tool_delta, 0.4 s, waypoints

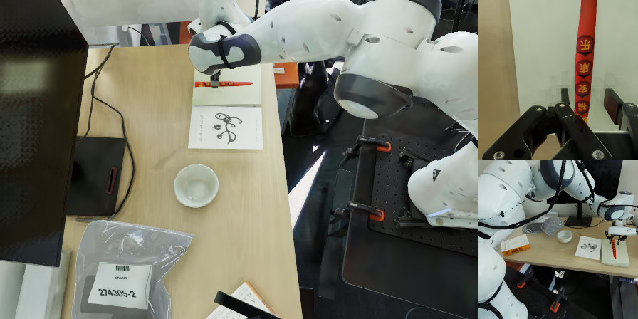R -81 888 654, -8 100 1, 0 1 -100, 43. Camera 950, 0 93 38, 100 0 0

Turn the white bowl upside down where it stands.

R492596420489484496501
